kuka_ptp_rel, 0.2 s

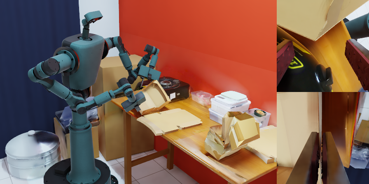R joints 131 -129 66 69 22 -87 -95, 317 115 58, -9 74 -66, -72 -51 -47, 1. L joints -116 -70 100 -131 -71 120 6, 304 318 134, -13 -54 -83, -85 -36 38, 50. Camera 962 -1614 843, -32 88 -34, 94 34 0

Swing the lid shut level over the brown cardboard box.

R: GRIP(0.0)
L: PTP_REL {A1 -0.48, A2 -0.59, A3 1.10, A4 -0.63, A5 0.18, A6 0.05, A7 -1.43}
L: GRIP(49.4)
